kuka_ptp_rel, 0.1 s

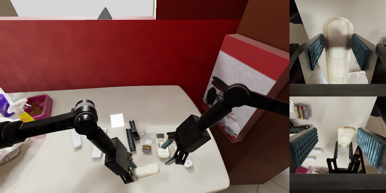R joints -6 41 -102 107 65 130, 396 -86 179, -4 50 -87, -99 -13 -3, 60. L joints 11 57 -101 93 -67 16, 356 49 98, 1 -34 -94, 99 12 -3, 43. Torso joints 270. Base. Camera 108 1 730, 77 0 -64, 0 -100 0

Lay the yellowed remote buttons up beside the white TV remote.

R: PTP_REL {A1 0.94, A2 -3.93, A3 -0.22, A4 6.50, A5 -1.03, A6 -4.41}
R: GRIP(62.4)
L: PTP_REL {A1 1.22, A2 -7.23, A3 -2.86, A4 -5.83, A5 5.99, A6 8.04}
L: GRIP(0.0)
SET_base({forward 0.0, left 0.0, turn_left -0.05})
